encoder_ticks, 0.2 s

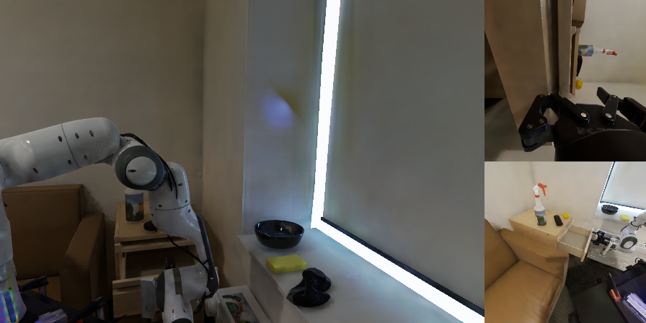R joints -37 73 4 -103 99 93 -87, 562 -48 -42, 71 70 2, 0 -3 100, 89. Camera -345 -807 554, 88 45 -16, 46 -89 3
1622,2882,2095,876,3174,3110,1056,89

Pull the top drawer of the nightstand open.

1609,2901,2085,886,3153,3070,1037,89
